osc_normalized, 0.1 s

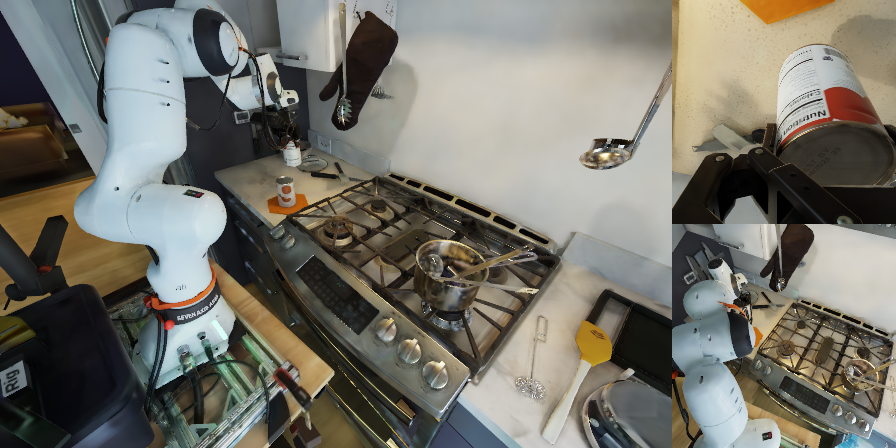R 622 403 229, 30 4 -95, -19 98 -1, 76. Camera -70 -517 630, 59 56 -59, 68 -73 -1

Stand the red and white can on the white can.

[0.001, 0.001, 0.002, 0.000, 0.000, 0.000, 0.21]
